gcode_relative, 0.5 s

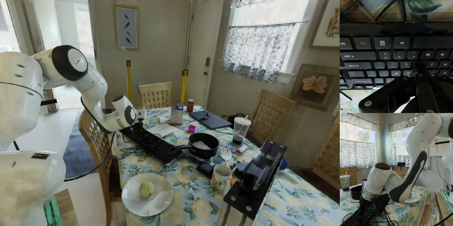R 612 368 43, 50 -3 -87, -5 100 -7, 1. Camera 97 -418 635, 61 68 -40, 76 -65 6

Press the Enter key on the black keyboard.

G91 G1 X-0.8 Y-24.8 Z27.9 A0.0 B0.0 C0.0 S0.4
